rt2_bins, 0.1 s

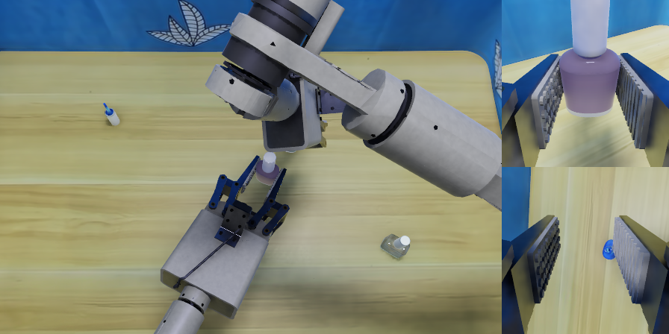R 552 -155 205, 38 -32 -87, -92 -8 -38, 34. L 472 -87 161, 84 -43 -33, -46 -89 0, 31. Camera 271 -55 777, 33 -2 -95, -1 -100 2

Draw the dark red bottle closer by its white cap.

0 127 108 117 116 132 133 140 128 128 128 128 128 128 214
